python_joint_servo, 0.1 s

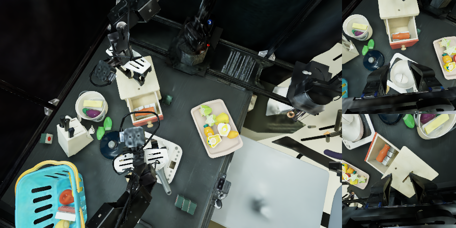R joints -35 -16 34 12 64 -24, 123 -208 143, -8 20 -98, 97 -22 -12, 50. L joints -11 12 15 41 42 -72, 4 -16 121, 36 -51 -79, -82 -57 0, 51. Camera -108 -1 700, 11 -24 -96, -91 -41 0
right.servo_j([-0.605, -0.272, 0.587, 0.208, 1.118, -0.424])
right.gripper.move(0.050)
left.servo_j([-0.197, 0.214, 0.254, 0.716, 0.739, -1.258])
left.gripper.move(0.051)

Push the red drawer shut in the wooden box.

right.servo_j([-0.890, -0.333, 0.652, 0.399, 1.157, -1.031])
right.gripper.move(0.058)
left.servo_j([-0.186, 0.404, 0.035, 0.717, 0.807, -1.305])
left.gripper.move(0.052)
